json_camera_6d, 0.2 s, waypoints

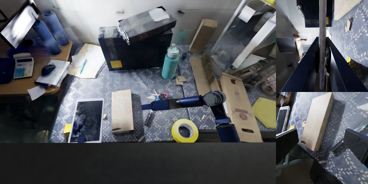R 63 78 697, -66 17 73, 74 1 67, 85. L -264 229 623, 6 -83 55, -1 55 83, 7. Base. Head 0 57. Camera 776, 0 -54 -84
{"right": {"position": [0.063, 0.078, 0.697], "rotation": [-0.108, -0.986, 0.129, 0.741, 0.007, 0.671], "gripper": 0.085}, "left": {"position": [-0.264, 0.229, 0.623], "rotation": [0.998, 0.057, -0.030, -0.006, 0.553, 0.833], "gripper": 0.007}, "base": [0.000, 0.000, 0.000], "head": [0.000, 0.996]}

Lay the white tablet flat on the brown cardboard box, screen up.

{"right": {"position": [0.209, 0.123, 0.712], "rotation": [-0.409, -0.912, 0.034, 0.793, -0.337, 0.508], "gripper": 0.086}, "left": {"position": [-0.264, 0.228, 0.623], "rotation": [0.998, 0.050, -0.040, 0.006, 0.550, 0.835], "gripper": 0.000}, "base": [0.000, 0.000, -0.001], "head": [0.000, 0.994]}
